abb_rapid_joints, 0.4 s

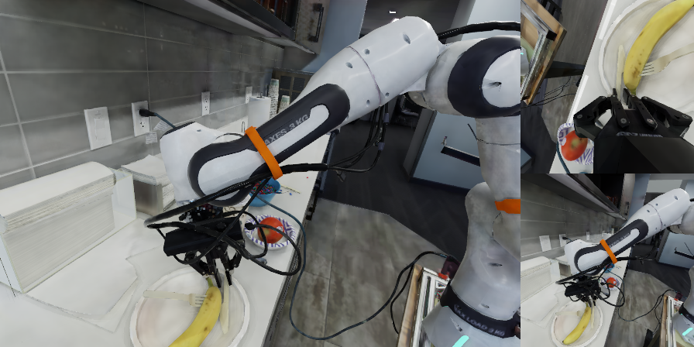R joints 28 28 6 -101 2 111 80, 467 321 31, -33 -10 -94, 70 64 -31, 21. Camera 194 641 484, 51 -76 -40, -80 -59 11
MoveAbsJ [27.5,27.7,5.6,-101.4,2.3,110.9,79.8], vmax, fine, tool0;
g_MoveTo 20.9;

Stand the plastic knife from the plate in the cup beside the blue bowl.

MoveAbsJ [27.6,27.7,5.6,-101.3,2.0,110.7,79.9], vmax, fine, tool0;
g_MoveTo 21.6;
